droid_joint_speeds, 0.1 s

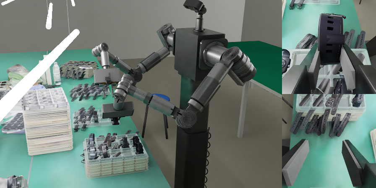R joints 151 -98 -89 -68 33 116 -58, 532 -64 267, 7 57 -82, 99 -13 0, 38. L joints -135 -81 120 -79 -72 93 57, 554 167 223, -12 -71 -70, -99 14 2, 19. Camera 936 1619 903, -32 -88 -34, -94 34 0

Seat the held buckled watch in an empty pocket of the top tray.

[0.00, 0.00, 0.00, 0.00, 0.00, 0.00, 0.00, 0.53, 0.28, 0.65, -0.64, -0.10, -0.25, 0.46, 0.54, 0.84]
